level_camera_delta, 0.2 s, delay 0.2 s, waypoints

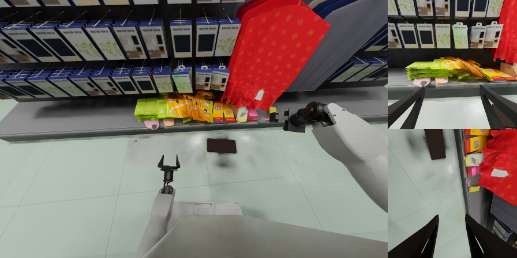R 454 501 347, 17 90 40, 16 -43 89, 45. L -161 791 283, -1 -14 99, 100 0 1, 89. Base. Camera 1038, 0 84 54, 100 0 0

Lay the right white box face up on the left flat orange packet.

R501500500500500500501 L500500500501500499500 B517509500
